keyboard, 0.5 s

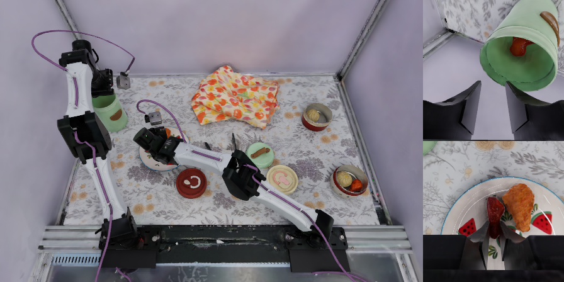R -229 908 543, -27 58 77, 95 5 29, 16. L -455 754 687, -6 92 39, 12 39 -91, 40. Camera 937, -1 86 52, 100 2 0

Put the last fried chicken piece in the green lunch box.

R> d1 r53 i1 e1 j2 x16 L> d19 r32 s18 i3 q14 l4 x1
